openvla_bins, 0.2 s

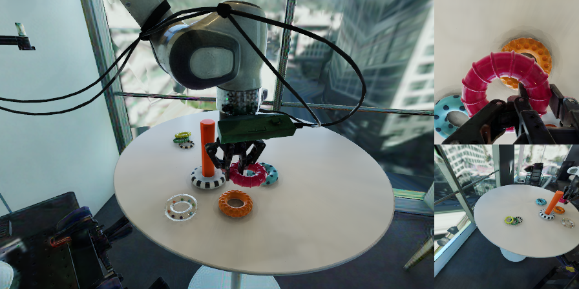R 41 73 527, 0 87 49, -98 10 -18, 29. Camera 417, 1 -88 -48

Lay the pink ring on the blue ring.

146 115 160 128 116 122 1
